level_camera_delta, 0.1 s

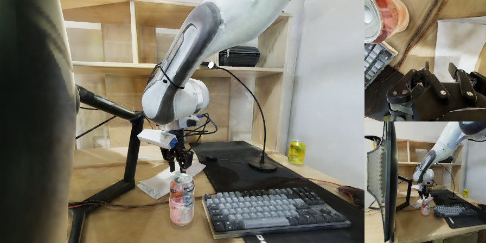R -16 270 520, 9 99 11, -75 -1 66, 50. Camera 339, 0 16 99, 100 0 0

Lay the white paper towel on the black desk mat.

R501502499499500500501
